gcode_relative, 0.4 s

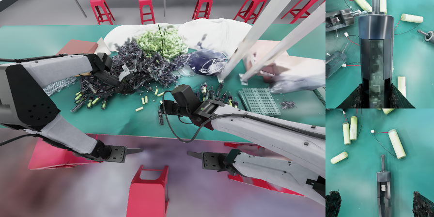R 250 -9 104, 36 54 -76, 15 -84 -52, 70. L 353 204 104, 3 -63 -78, -83 -45 33, 24. Camera 48 -14 563, 39 5 -92, 6 -100 -3

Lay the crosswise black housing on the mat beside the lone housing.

T1 G91 G1 X12.2 Y-11.5 Z30.4 A15.7 B-1.2 C-1.9 S70.5
T2 G91 G1 X-15.4 Y-31.2 Z27.2 A-11.8 B10.7 C4.3 S0.0
